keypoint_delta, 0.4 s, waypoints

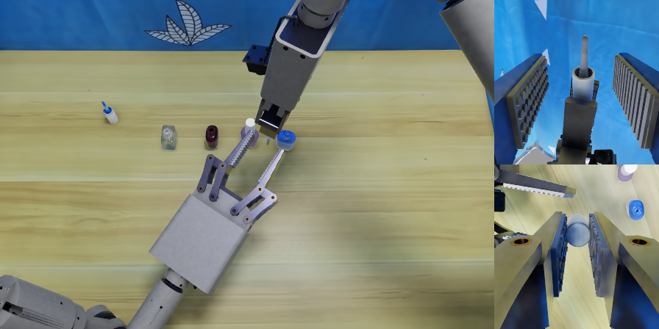R 43 550 249, -13 99 -11, 43 15 89, 14. L 30 591 224, 55 -17 82, -83 5 56, 41. Camera 777, 2 95 33, 100 -2 0

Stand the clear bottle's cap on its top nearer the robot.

R500500500506502512494498488 L510493517494499503502499499
